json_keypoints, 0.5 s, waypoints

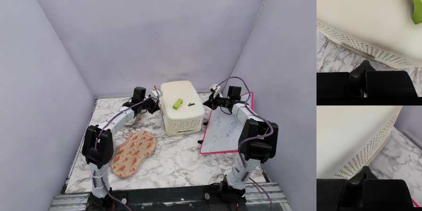R 500 -311 160, 66 64 -40, 72 -69 7, 0. L 480 5 164, 43 -76 -49, -87 -50 1, 0. Camera -66 15 822, 65 -1 -76, -5 -100 -3
{"right": {"points": [421.5, -387.8, 207.4, 492.9, -303.9, 158.9, 507.4, -317.7, 160.4]}, "left": {"points": [427.9, 96.1, 221.9, 471.0, -0.1, 163.6, 488.3, 9.9, 163.4]}}

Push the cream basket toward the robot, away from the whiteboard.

{"right": {"points": [421.0, -381.4, 209.0, 492.6, -297.9, 160.2, 507.0, -311.7, 161.7]}, "left": {"points": [427.6, 90.8, 220.2, 470.5, -5.1, 161.5, 487.8, 4.9, 161.2]}}
